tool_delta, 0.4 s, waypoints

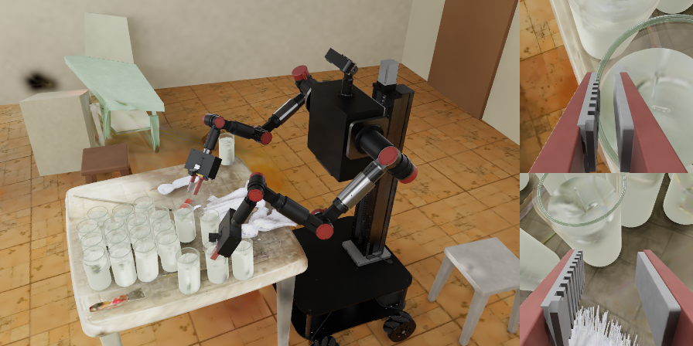R -269 1089 1470, -35 76 -55, -76 11 64, 28. L -155 1110 1128, -49 87 -2, -4 0 100, 7. Camera 1265, 0 56 83, 100 0 0

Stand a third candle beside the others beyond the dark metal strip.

R529398543493508489499 L500500500500500500493
